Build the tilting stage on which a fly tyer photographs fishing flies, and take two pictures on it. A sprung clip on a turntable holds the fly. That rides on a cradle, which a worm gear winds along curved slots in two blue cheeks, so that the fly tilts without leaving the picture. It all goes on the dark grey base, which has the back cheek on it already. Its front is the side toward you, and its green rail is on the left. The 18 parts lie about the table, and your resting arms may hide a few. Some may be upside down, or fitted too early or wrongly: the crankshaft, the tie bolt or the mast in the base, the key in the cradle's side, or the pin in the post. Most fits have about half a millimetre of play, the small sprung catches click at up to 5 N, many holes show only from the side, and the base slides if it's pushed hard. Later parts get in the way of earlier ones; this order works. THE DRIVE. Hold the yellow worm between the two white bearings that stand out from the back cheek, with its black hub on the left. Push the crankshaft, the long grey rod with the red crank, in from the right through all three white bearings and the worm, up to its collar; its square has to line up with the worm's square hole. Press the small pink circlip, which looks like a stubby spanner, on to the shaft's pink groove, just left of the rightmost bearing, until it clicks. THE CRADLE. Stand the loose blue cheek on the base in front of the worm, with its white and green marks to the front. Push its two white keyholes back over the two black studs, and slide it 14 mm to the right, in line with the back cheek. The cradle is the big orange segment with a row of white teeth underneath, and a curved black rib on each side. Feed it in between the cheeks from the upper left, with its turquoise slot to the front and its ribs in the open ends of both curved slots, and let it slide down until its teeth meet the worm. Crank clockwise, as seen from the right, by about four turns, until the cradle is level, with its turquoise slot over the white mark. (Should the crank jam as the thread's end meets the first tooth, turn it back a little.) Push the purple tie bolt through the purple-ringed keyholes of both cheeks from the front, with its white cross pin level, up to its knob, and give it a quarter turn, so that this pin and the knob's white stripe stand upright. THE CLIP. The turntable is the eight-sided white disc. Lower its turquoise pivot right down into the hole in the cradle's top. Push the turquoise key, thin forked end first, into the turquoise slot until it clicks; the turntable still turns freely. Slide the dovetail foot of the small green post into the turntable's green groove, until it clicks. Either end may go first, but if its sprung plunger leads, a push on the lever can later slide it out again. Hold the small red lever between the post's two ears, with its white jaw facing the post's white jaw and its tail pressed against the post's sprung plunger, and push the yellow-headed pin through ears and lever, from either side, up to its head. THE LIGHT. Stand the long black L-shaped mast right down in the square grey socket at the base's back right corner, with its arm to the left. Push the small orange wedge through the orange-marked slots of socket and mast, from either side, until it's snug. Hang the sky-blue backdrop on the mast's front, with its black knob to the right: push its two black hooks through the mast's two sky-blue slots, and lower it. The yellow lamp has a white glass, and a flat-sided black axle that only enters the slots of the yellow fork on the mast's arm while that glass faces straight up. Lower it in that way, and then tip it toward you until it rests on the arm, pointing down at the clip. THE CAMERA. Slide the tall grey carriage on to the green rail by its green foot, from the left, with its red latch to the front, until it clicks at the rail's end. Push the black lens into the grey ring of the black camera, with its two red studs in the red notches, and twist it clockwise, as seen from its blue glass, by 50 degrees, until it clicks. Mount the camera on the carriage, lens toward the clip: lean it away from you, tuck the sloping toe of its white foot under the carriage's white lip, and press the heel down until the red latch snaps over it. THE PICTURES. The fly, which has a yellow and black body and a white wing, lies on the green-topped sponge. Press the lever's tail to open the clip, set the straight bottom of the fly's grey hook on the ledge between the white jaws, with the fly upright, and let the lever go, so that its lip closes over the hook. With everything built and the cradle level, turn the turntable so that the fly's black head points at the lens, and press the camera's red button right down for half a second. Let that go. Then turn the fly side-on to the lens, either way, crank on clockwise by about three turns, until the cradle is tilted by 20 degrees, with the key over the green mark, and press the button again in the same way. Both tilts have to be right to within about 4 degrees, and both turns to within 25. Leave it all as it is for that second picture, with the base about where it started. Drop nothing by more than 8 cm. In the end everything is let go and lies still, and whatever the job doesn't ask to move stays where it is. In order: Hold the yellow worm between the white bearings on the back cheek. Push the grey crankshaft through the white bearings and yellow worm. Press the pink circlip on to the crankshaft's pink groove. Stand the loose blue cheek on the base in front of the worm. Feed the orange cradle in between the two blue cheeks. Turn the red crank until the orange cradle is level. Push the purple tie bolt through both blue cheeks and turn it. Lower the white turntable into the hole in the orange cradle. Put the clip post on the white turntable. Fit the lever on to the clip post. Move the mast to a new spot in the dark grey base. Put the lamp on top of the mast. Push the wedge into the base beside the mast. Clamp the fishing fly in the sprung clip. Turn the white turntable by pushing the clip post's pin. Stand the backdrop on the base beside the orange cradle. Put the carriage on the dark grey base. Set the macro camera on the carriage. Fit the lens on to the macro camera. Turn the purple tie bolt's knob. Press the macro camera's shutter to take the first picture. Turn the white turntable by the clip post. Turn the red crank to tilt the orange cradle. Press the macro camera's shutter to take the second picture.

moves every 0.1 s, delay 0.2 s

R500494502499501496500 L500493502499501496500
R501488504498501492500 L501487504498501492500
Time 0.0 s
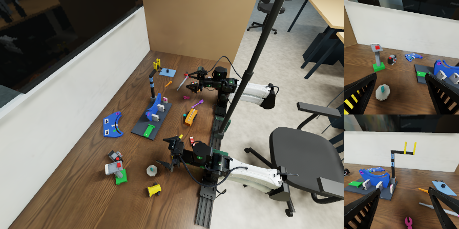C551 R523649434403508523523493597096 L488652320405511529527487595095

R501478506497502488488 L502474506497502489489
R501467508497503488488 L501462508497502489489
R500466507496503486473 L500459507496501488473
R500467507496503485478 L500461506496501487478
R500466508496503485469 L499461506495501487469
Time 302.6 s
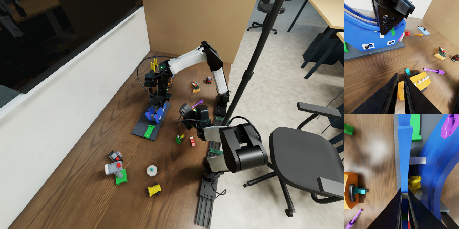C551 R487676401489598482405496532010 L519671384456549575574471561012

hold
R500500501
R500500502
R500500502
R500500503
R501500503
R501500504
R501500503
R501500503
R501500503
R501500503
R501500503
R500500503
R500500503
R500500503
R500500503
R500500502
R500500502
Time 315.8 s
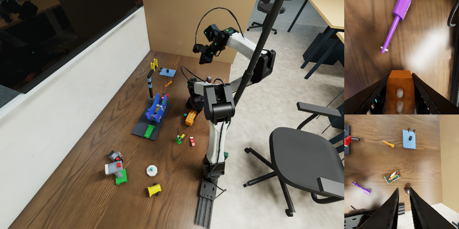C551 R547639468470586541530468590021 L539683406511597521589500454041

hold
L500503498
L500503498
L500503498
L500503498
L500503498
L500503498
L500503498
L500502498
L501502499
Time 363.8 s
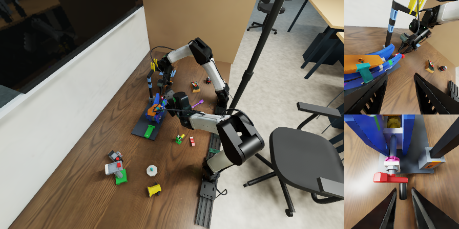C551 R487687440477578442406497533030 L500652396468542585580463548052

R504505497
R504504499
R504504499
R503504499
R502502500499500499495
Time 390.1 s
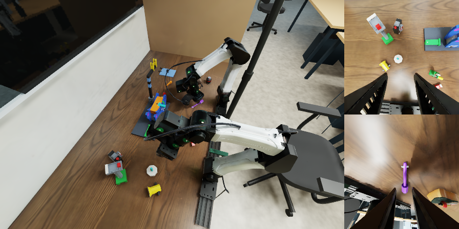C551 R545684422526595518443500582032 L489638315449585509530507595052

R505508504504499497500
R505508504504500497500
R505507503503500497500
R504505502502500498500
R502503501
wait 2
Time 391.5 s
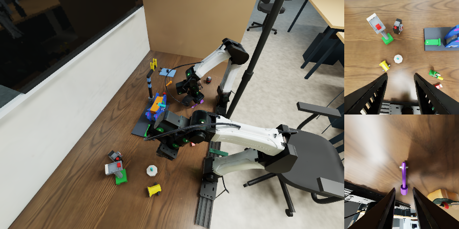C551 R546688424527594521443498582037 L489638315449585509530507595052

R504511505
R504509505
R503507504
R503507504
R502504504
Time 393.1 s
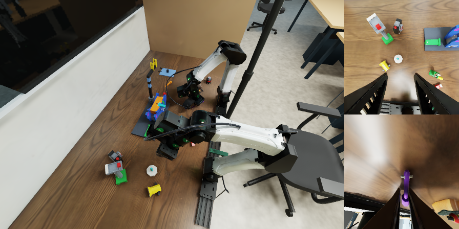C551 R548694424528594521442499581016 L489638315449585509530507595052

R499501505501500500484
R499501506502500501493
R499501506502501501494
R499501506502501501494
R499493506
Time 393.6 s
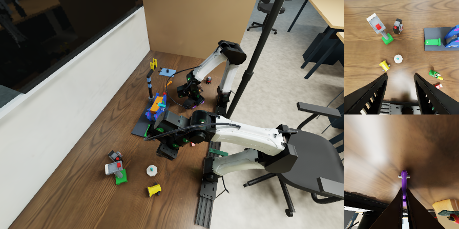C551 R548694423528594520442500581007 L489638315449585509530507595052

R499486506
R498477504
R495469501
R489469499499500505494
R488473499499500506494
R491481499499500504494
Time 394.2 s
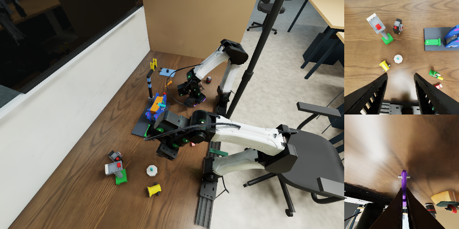C551 R550688425530593523442499581007 L489638315449585509530507595052

R492486499499500504494
R493490499499500504494
R494490499499500504494
R494490498499500503494
R494491498498500503494
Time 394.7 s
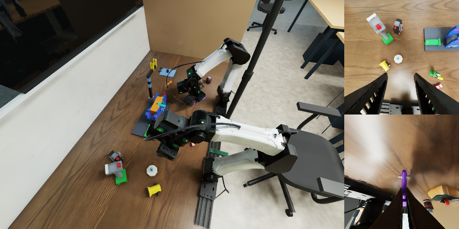C551 R549686425529593523442498581007 L489638315449585509530507595052

R494493498498500503494
R497496499
R499498498
hold
hold
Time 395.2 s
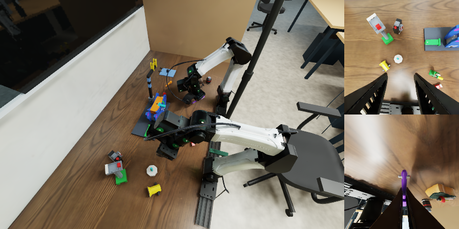C551 R548683425527594523442497581007 L489638315449585509530507595052

hold
R492496496499504502494 L504501511500501502500
R485491494498508505494 L507503523500502504500
R479488491497512507494 L510505534502502506500
R480489490496515506494 L513506537503500507500
R480490489496516506494 L513506535503498507500
R481491489496517505494 L513506534504496507500
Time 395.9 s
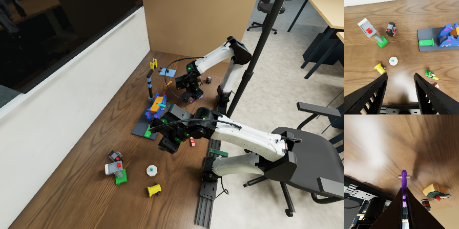C551 R541679423521596519447495585007 L492639326446583515537508593052

R482492489495517504494 L512506533505496508500
R482493489494518504494 L512505533506496509500
R482493489494518504494 L513504532508496509493
R482493488494518503494 L513504532508496508493
R481493488493518503494 L513505532509496508500
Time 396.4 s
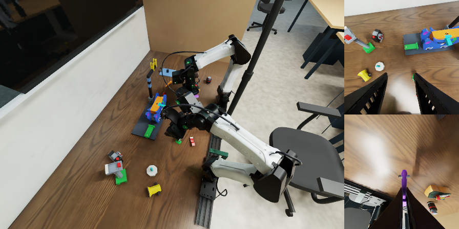C551 R532673419513599509464496593007 L498641344439575524541505591049

R481493488493518503494 L513505533509497507500
R481493488492518503494 L515507533509497506500
R481493488492518502494 L515506533509498506500
R480493488491518502494 L515506533510498505500
R480493488491518502494 L515506533511499505500
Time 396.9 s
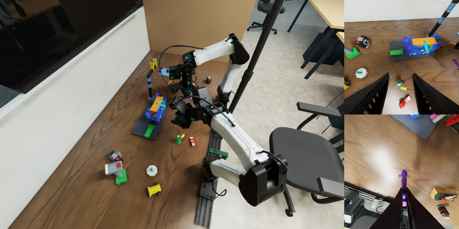C551 R523668415505600499482502598007 L505642361433565536544495590046

R480493488491518502494 L516507533511500504500
R478492487490519502494 L516508533511501503500
R477492487490519501494 L515509534511501502500
R478493487490518501494 L514510532510502502500
R473490486488519501494 L509513531510502501500
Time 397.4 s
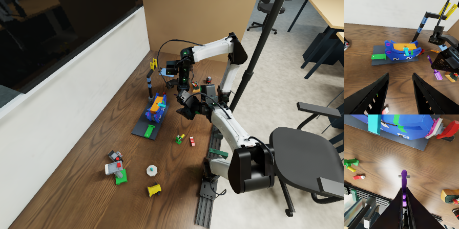C551 R515662411498599489501512599007 L511642378432553551548479585046

R470489485487520502494 L505514528510503500500
R475492487489517501494 L503514518505502500500
R479494488490514500494 L502515512502503499500
R480496489490513499494 L500513510502503499500
R480496490491511500494 L500513509501504499500
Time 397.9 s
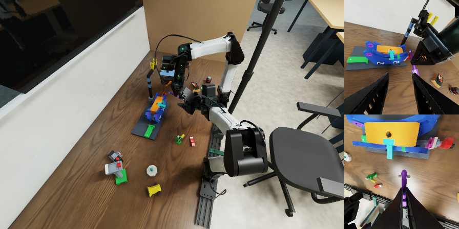C551 R506656407490597478519524595007 L512645390433544560550467580046

R482498491492510499494 L498514506500503500500
R486500493494508499494 L499512504
R488501494495507499494 L500510501497502500500
R488502494495506499494 L501509499497502500500
R487501494496505499494 L501507499
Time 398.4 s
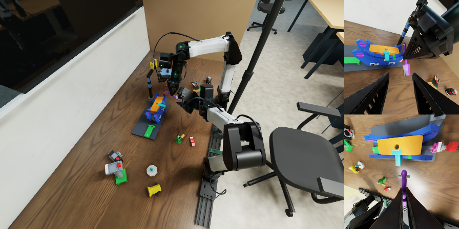C551 R501653404486595472527531591007 L512647393435542563551463577046

R487502494496505499494 L501507498
R488502494496505499494 L501506498
R489503494496504499494 L500505498
R491504494497503499494 L500503499
R493505495497502498494
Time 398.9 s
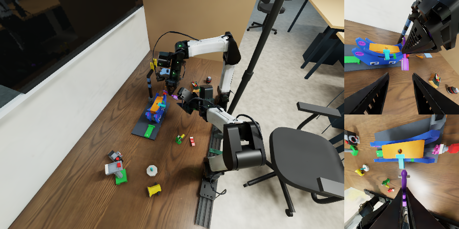C551 R498651403484594470531534589007 L512648393436543563552464577046

R494506496498502498494
R494506496
R495506496
R495506496
R496506497
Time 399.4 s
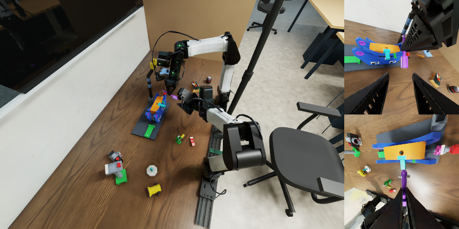C551 R497651403484594469532535588007 L512648392436543563552464577046

R497503498
hold
hold
hold
L497502506501499499493
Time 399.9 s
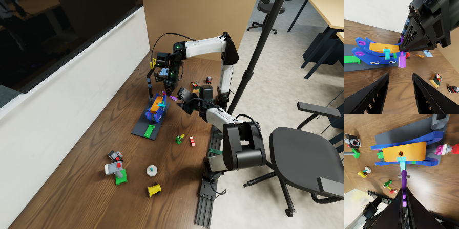C551 R496652402485594468534535587007 L512649392436543563552464577046

L493505511502499498493
L490507513
L490503513
L492498512
L494495513
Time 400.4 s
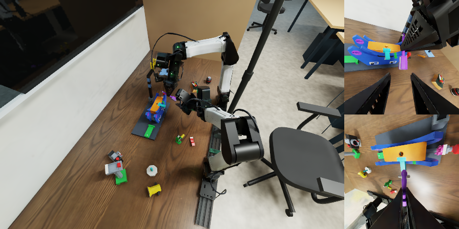C551 R496652402485593468534535587007 L509653395435544562551464578040

L494492513503501500500
L494491514503501501500
L494491513503501501500
L494491513
L495491512
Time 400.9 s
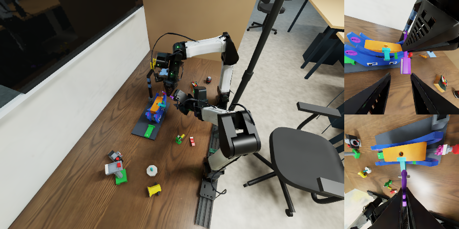C551 R496652402485593468534535587007 L507655397436545562551464578040

L497489510
L498488509
L498487508
L498487508503500501500
L498487508503500501500
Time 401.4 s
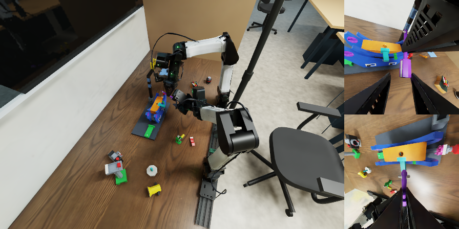C551 R496652402485593468534535587007 L506656398436545562551464578040

L499490505
L499495502
L500498501
hold
hold
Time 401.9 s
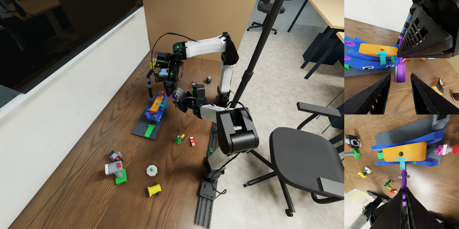C551 R496652402485593468534535587007 L505653400436543564551462577040

hold
hold
L500501500500500500469
L500501500500500500469
L500501500500500500485
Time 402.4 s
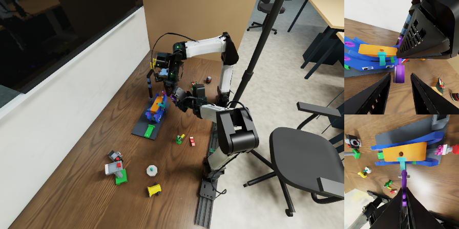C551 R496652403485594468534535587007 L505653400436543563551462577023

L502499501500501499490
L502500501500501499490
L501499501501501499490
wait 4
R500500500500500500514
R500500500500500500514
R500500499500500500510
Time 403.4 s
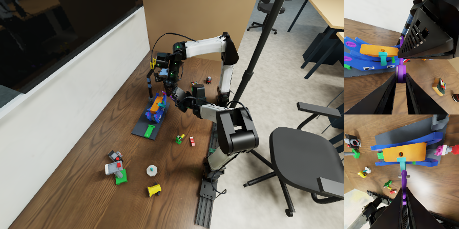C551 R496652403485594468534535587009 L505653400436543563551463578019

R501500500 L499499499
R500500500 L498499498
L498499498
R502495502 L498499498
R503490505 L498499498
R504481508 L498499498
R505475511 L499499499
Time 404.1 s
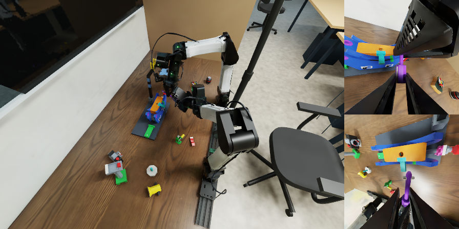C551 R496651403485594468534535587019 L506653400437544564552462577019

R504474511
R504477513
R503486511
R502493508
R503498506
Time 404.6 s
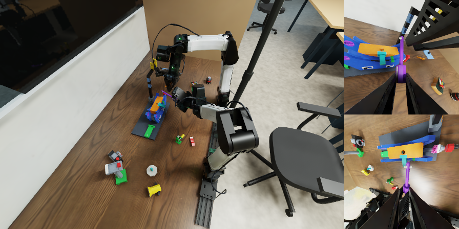C551 R497642404485593468534536587019 L505653400436543564551462577019

R503498506
R503498506
R503498506
R502498505
R501498503
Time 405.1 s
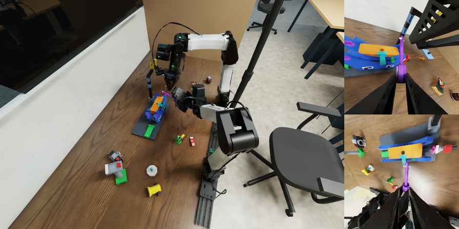C551 R498642405485594468534535587019 L505653400436543564551462577019

R501498502
R500498501
R500498500
hold
hold
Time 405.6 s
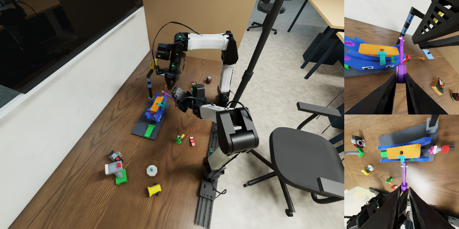C551 R498642406485594468533535587019 L505653400436543564551462577019

hold
R509499509503500503500 L502505490502499497490
R517500518506500506500 L504510480504498493490
R526501528510500509500 L506518468506497489490
R528502534514500510500 L508523462507497486490
R526505532514500509500 L507523464507497486490
R524507532516500507500 L510523465508497485490
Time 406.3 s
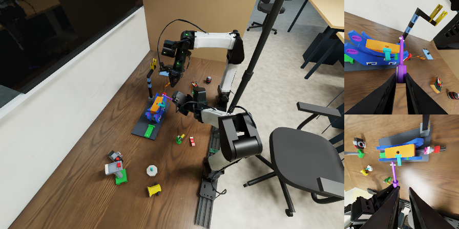C551 R504640412476593473531534589019 L507656392437544564546454576019

R525509532516500506500 L513523465508497485490
R525509533517500506500 L515524463507497485490
R527508536519501506500 L512523466506497485490
R529507538521501506500 L509524469505497486490
R525507534519501504500 L506523475504498488490
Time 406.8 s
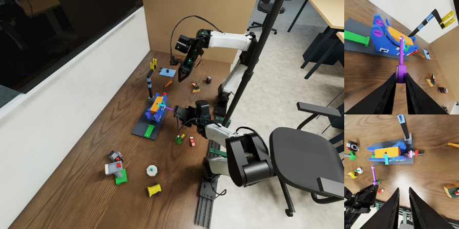C551 R514639423463592489528523593019 L511661378441546566533439572019

R525508535519502503500 L500521482502499489490
R526509537519502502500 L495519488501500491490
R526509535518503500500 L494518492500501492490
R526508536516498500500 L493516496499502493490
R526508538514494500500 L491514500499502494490
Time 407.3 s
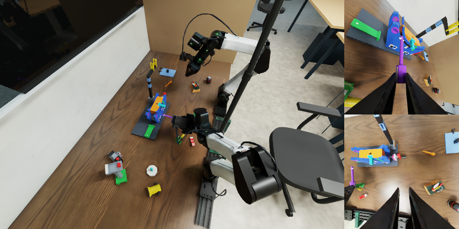C551 R525639436454588510530505595019 L509664371443547567523431569019

R519509528511493499500 L494514501498503495490
R503509512506484500500 L495511503498503497490
R490509502502478501500 L493508504498503498490
R478511495499474501500 L495506503498503499490
R469511487498472502500 L497503503498503499490
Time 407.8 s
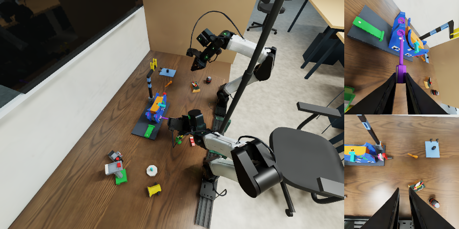C551 R531638448451585518524493597019 L505667371444550566519429568019

R463509482498472504500 L500500504499503500490
R461505480498472506500 L500501504499503500490
R458503476498472507500 L500502503498503500490
R457502475499472508500 L500502503498503500490
R459501474499473509500 L500501502
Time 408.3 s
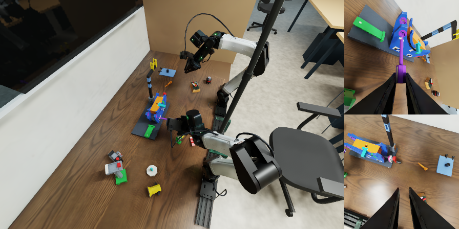C551 R518642444444583500492495600019 L504668371445550566519430569019

R461502474499473510500
R463502474499474510500
R464502474499474510500
R467502475499474511500
R468502476499474512500
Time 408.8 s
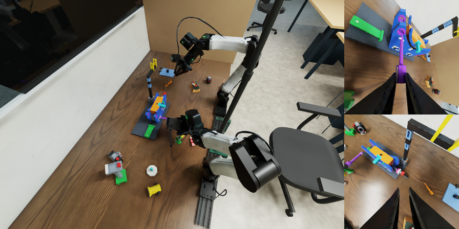C551 R503642437437575481462491592019 L504668372446551567521431569019

R471503477499474513500
R473502477499474514500
R476502477499475514500
R478502478499477513500
R483502481499481510500
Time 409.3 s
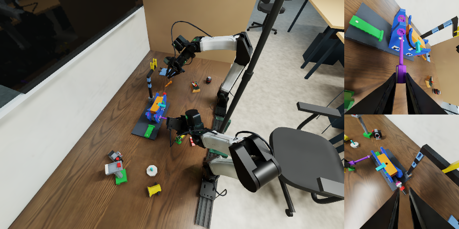C551 R492643432433564463440482578019 L504668372446551567521431569019

R486502483499484509500
R488502485499487509500
R488503485499488508500
R490505486499489506500
R490506486498489504500
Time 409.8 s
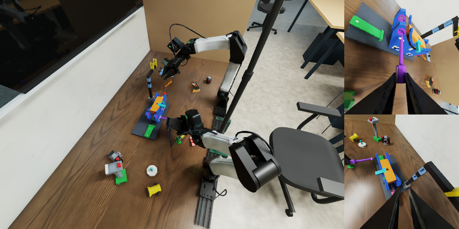C551 R487642429432556452430472566019 L504668372446551567521431569019

R489505487498490505500
R490504488499491505500
R494505488498493503500
R495504490498495501500
R496505491498496500500
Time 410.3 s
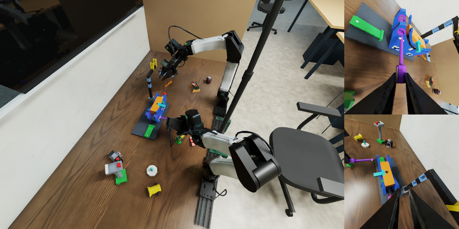C551 R484642427433552446427468560019 L504668372446551567521431569019

R496506492498497499500
R497506492498497499500
R497506492498497499500
R497505494
R498502497
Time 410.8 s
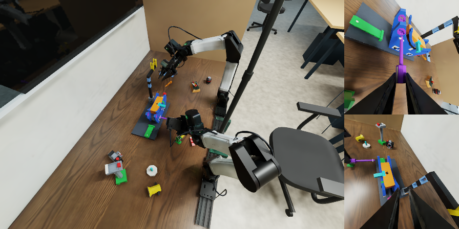C551 R484643426435551444425468559019 L504668372446551567521431569019

hold
hold
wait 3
L498500500
L496500501
L494499501
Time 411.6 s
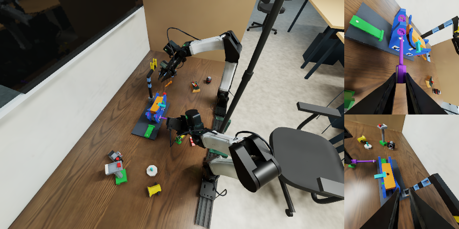C551 R483643425435551443425469558019 L504668371446551567520431569019

L494498502
L496497503
L499498503
L500497503
L500497502
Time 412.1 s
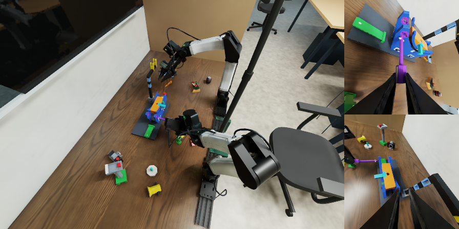C551 R483643425435551443425469558019 L502669371446553566518431570019

L500497502
L499497502
L500498502
hold
hold
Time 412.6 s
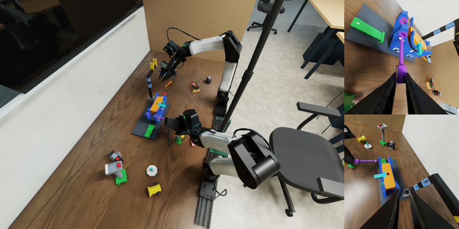C551 R483643425435551443425469558019 L502668372446552567520431569019

hold
L500499501501501500490
L499498502501501501490
L500499501
hold
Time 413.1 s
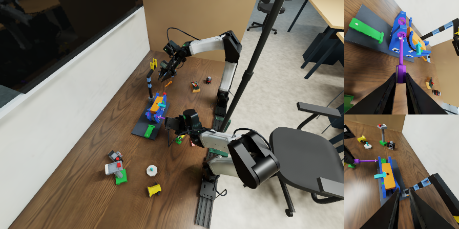C551 R483643425435551443425469558019 L502667372446550568521430568019

hold
hold
L500500500
L499500500
hold
L499501500
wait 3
L499500499
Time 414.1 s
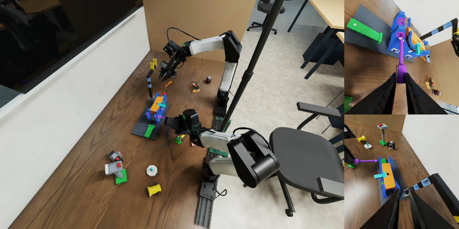C551 R483643425435551443425469558019 L502668372446550568521430569019

L499501500
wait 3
L499500500
L499500500
L499500500500499499490
L499500500
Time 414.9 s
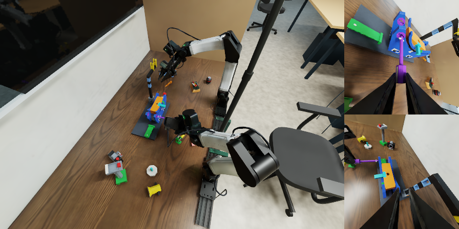C551 R483643425435551443425469558019 L501668372446550568521430569019

hold
L498500500
L498500500
L498500501
hold
L498499501
L498499501
L497499501
